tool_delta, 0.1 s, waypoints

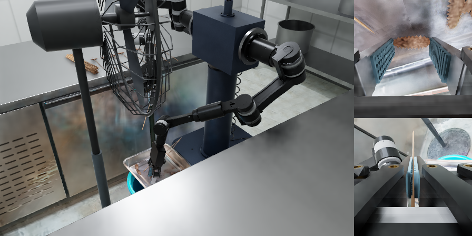R -124 781 1276, 5 61 -79, -66 61 43, 1. L -131 1167 1158, -23 97 -9, 32 -1 -95, 45. Camera 1522, 0 56 83, 100 0 0

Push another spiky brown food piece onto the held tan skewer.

R500499500498500500499 L495501483499500498501
